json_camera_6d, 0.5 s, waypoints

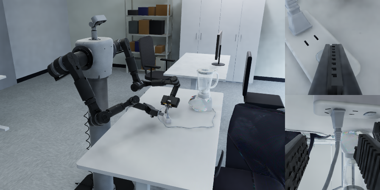R 144 142 1990, 83 30 46, -37 -32 87, 39. L 194 135 2096, -39 79 -48, -89 -17 43, 0. Camera 903, 0 -94 -34
{"right": {"position": [0.144, 0.142, 1.990], "rotation": [-0.412, 0.897, 0.159, -0.368, -0.323, 0.872], "gripper": 0.039}, "left": {"position": [0.194, 0.135, 2.096], "rotation": [-0.259, -0.593, -0.762, -0.885, -0.170, 0.433], "gripper": 0.000}}

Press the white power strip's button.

{"right": {"position": [0.144, 0.142, 1.990], "rotation": [-0.412, 0.897, 0.159, -0.368, -0.323, 0.872], "gripper": 0.040}, "left": {"position": [0.193, 0.145, 2.081], "rotation": [-0.263, -0.593, -0.761, -0.884, -0.168, 0.437], "gripper": 0.000}}
